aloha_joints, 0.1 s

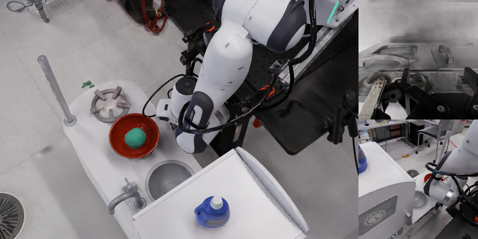R joints 15 92 -4 -85 86 178 -73, 447 -3 -45, 3 -1 -100, -5 100 -1, 88. Camera 814 553 1381, -25 -39 -89, -84 54 0
[0.270, 1.609, -0.078, -1.491, 1.498, 3.098, -1.269, 1.00]

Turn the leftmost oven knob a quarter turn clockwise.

[0.261, 1.615, -0.070, -1.482, 1.495, 3.108, -1.275, 1.00]
